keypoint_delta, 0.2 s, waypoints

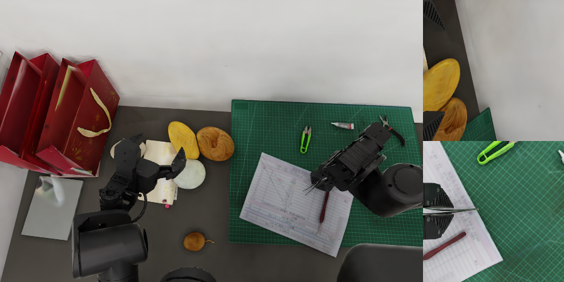R 313 805 146, 0 100 -1, 64 -1 -77, 8. L -122 740 247, 27 59 76, 94 0 -33, 108. Camera 856, 1 95 32, 100 -1 0

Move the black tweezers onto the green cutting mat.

R526499526505500496495500510
